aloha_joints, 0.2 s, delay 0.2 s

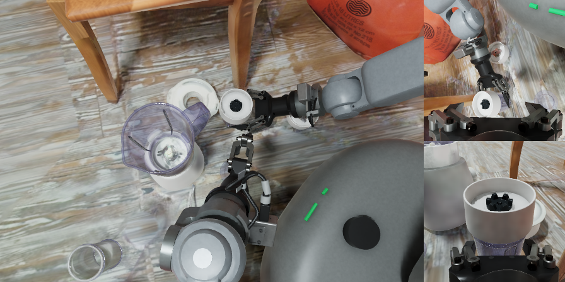R joints -31 58 -62 58 54 22 5, 475 -76 45, 66 56 -50, 64 -77 0, 69. L joints 33 -37 27 -113 32 -10 49, 362 28 288, 17 -59 -79, -47 66 -59, 97. Camera 345 157 1007, 12 -15 -98, -77 -64 0
[0.581, -0.649, 0.466, -1.980, 0.566, -0.168, 0.858, 1.00, -0.532, 1.006, -1.075, 1.014, 0.943, 0.392, 0.087, 0.72]

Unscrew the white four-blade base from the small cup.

[0.566, -0.661, 0.484, -1.976, 0.617, -0.216, 0.855, 1.00, -0.532, 0.985, -1.074, 1.048, 0.938, 0.384, 0.098, 0.29]
